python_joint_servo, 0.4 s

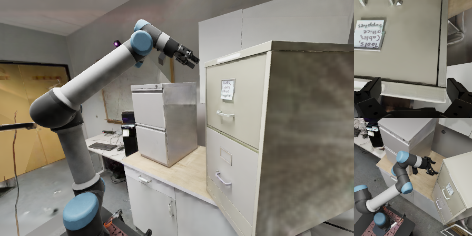R joints -216 -94 61 -111 -105 182, 486 -267 757, 49 -67 -56, 75 65 -12, 85. Camera -163 -590 669, 80 55 -23, 55 -83 -6
arm.servo_j([-3.775, -1.639, 1.061, -1.946, -1.824, 3.169])
arm.gripper.move(0.085)

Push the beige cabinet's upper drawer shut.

finish()
